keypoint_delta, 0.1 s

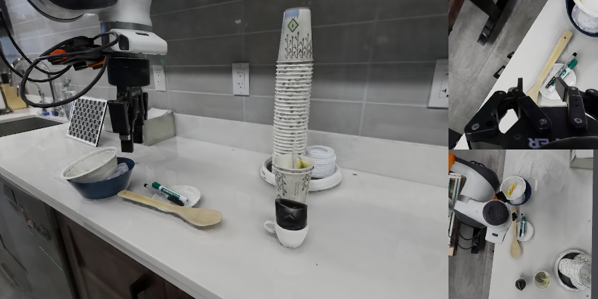R -191 160 509, -10 99 -2, 2 2 100, 55. Camera 348, -1 34 94, 100 4 0

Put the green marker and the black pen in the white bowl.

R523543548456498539490494503
